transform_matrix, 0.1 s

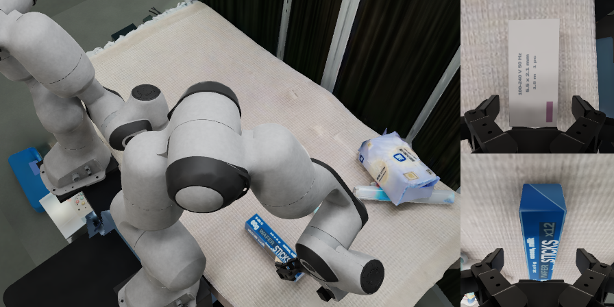R 284 -396 71, -3 57 -82, -100 -6 -1, 85. L 171 23 58, -1 -13 -99, -100 4 0, 85. Camera -90 -624 1197, 33 43 -84, 80 -61 0
right matrix: 0.051 -0.998 -0.029 0.284 -0.818 -0.059 0.572 -0.396 -0.573 -0.005 -0.820 0.071; gripper: 0.085
left matrix: -0.035 -0.999 -0.006 0.171 -0.990 0.036 -0.134 0.023 0.134 0.001 -0.991 0.058; gripper: 0.085

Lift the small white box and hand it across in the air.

right matrix: 0.049 -0.998 -0.032 0.283 -0.817 -0.059 0.574 -0.400 -0.575 -0.002 -0.818 0.078
left matrix: -0.036 -0.999 -0.005 0.173 -0.990 0.036 -0.137 0.020 0.137 0.000 -0.991 0.052
